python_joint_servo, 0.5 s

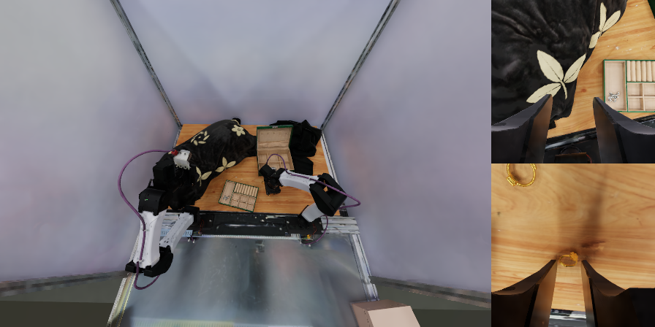R joints 44 87 45 -38 7 35, 173 -135 18, 20 4 -98, 15 -99 0, 29. L joints -9 35 66 -65 4 2, 162 268 288, 80 -20 -56, -23 -97 1, 45. Camera -174 -5 949, 51 3 -86, 3 -100 -2
right.servo_j([0.776, 1.523, 0.786, -0.658, 0.119, 0.613])
right.gripper.move(0.029)
left.servo_j([-0.166, 0.603, 1.154, -1.137, 0.075, 0.029])
left.gripper.move(0.045)

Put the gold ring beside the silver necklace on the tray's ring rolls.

right.servo_j([0.777, 1.537, 0.772, -0.628, 0.125, 0.614])
right.gripper.move(0.030)
